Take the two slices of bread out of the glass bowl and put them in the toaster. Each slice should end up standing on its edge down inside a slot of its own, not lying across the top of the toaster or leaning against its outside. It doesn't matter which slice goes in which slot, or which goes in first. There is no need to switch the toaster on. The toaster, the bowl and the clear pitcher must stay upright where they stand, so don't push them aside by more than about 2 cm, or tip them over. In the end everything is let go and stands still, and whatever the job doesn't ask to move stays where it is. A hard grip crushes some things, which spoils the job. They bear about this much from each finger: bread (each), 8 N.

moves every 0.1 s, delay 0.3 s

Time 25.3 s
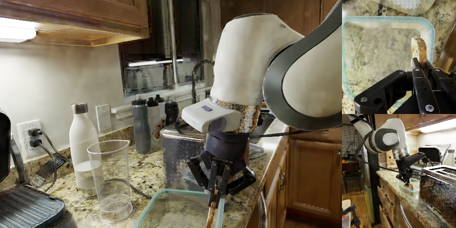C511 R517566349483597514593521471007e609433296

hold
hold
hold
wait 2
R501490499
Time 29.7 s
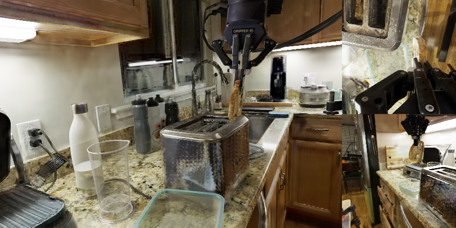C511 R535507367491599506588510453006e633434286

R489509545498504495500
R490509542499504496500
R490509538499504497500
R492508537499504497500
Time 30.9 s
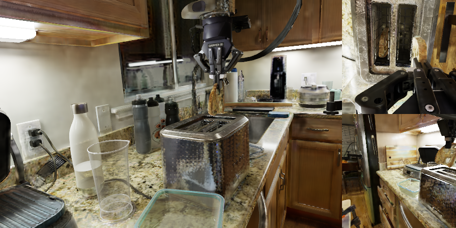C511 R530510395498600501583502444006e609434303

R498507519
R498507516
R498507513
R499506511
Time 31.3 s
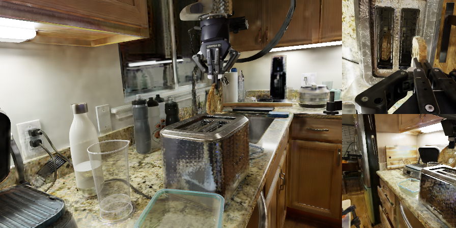C511 R530511398499600500583501444006e606434305

R499506510
R500505508
R499504505
R499502502
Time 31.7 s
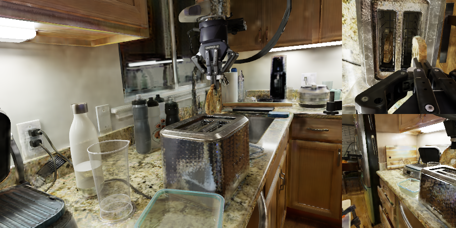C511 R529511400500600500582500443006e604435306

hold
R499498499
R500498499
hold
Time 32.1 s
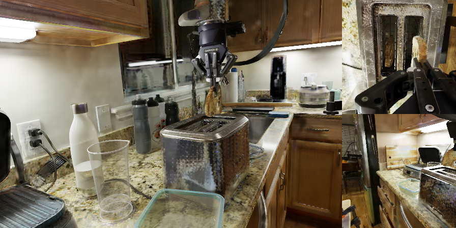C511 R529513402501600500581499442006e603436307

hold
R501500498
R501500498
hold
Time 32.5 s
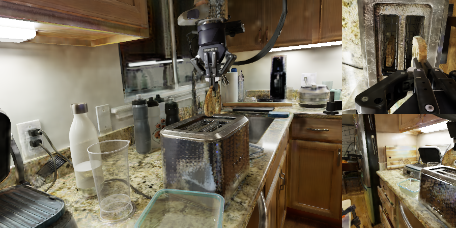C511 R529512402500600500582500442006e603436307

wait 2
R501509499
R501518499
R501531499
R499542500
R498550502
R498551502
R498540503
R498533503
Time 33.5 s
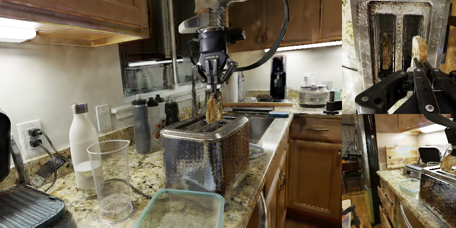C511 R530519401501600499581498442006e602436308

R498528503
R498521503
R498521503
R498520503
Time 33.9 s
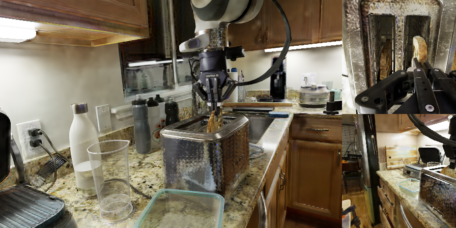C511 R530530401502600498581497442006e600437309

R498519503
R498517503
R498516503
R498515503
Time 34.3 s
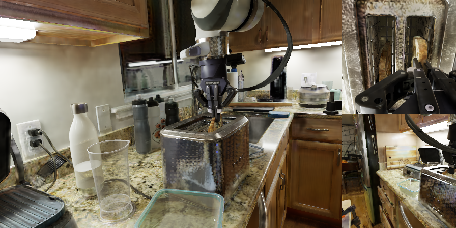C511 R530535401502600498581498442006e599437310

R498515503
R498515503
R498514503
R498511502
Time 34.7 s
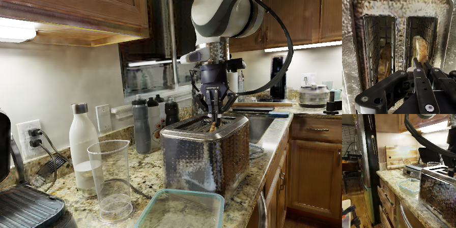C511 R530538401502600498581498441006e598437310

R498509502
R498507502502499502505
R498506503502499502505
R498505503
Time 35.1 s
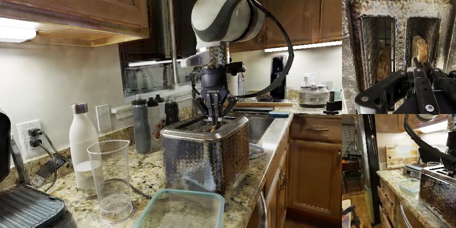C511 R530541401502600498581498441006e598437311

R498505502
R499505501
R499504501
R498502501
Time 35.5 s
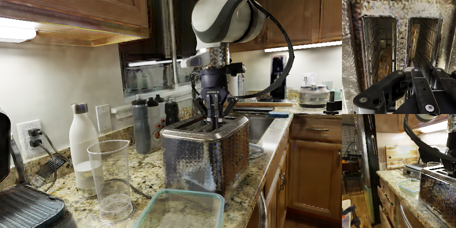C511 R530541401501600499581499442011e598437311

hold
hold
hold
hold
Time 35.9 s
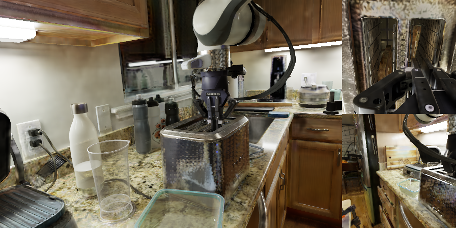C511 R530542401500600500582500442011e598437310

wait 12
R499489500
R499478500
R499458500
R499437500
R499421501
R504415499
R512433496498501496540
R516451496497502495540
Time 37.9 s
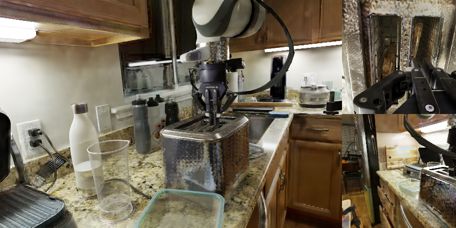C511 R527534402498600501582502443011e600437309

R517475496497502494540
R517490497497502493540
R517499497497502493540
R517501497497503493540
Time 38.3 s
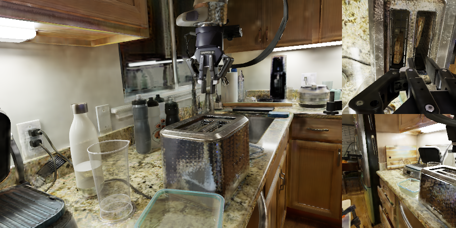C511 R525513402494600502583506444028e603435307

R517501498498503493536
R517501498498503493527
R515501499498502494518
R511501500499502496509
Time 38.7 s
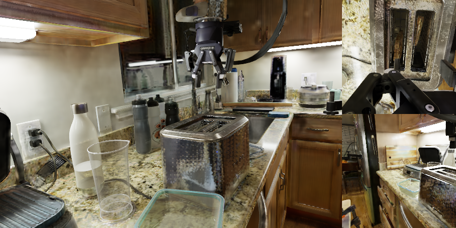C511 R525511402495600502583505444065e603435307

R507501501
R503501502
hold
hold
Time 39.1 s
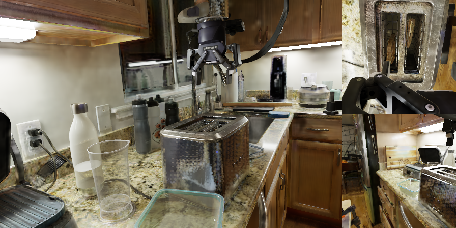C511 R529511401500600500582501443088e603435307

hold
hold
hold
hold
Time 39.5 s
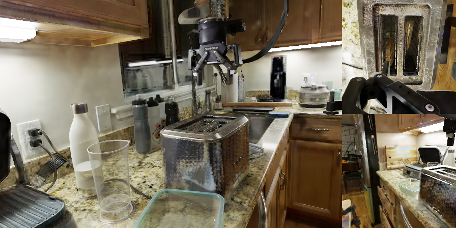C511 R529512402500600500581500442088e603435307

hold
hold
hold
hold
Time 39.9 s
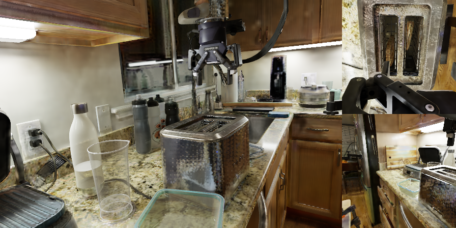C511 R529512402500600500581500442088e603435307

hold
hold
hold
hold
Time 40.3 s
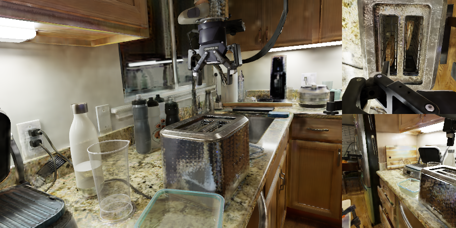C511 R529512401500600500582500442088e603435307

hold
hold
hold
hold
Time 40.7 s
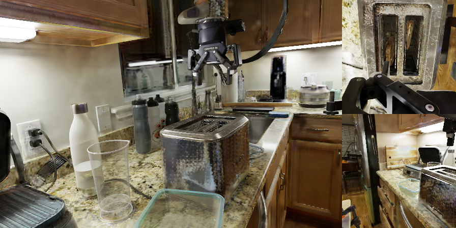C511 R529512401500600500582500442088e603435307

done
